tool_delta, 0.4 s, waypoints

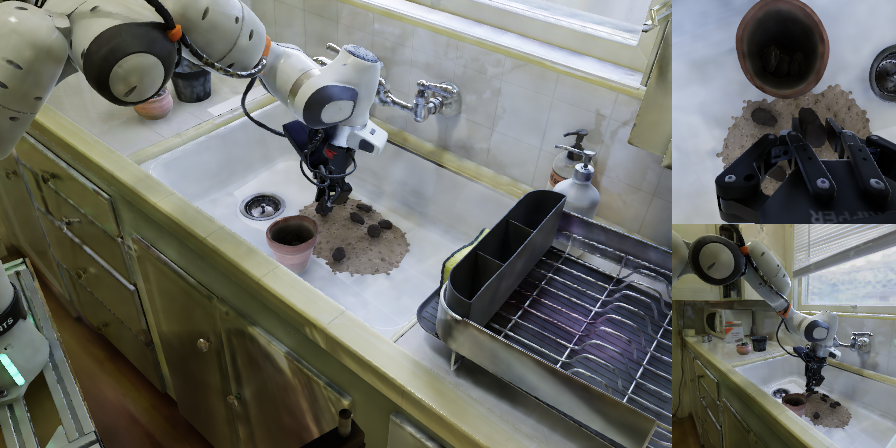R -27 793 1048, -21 98 1, -43 -10 90, 31. Camera 918, 0 63 78, 100 0 0

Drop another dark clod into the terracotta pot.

R568487490501501499469
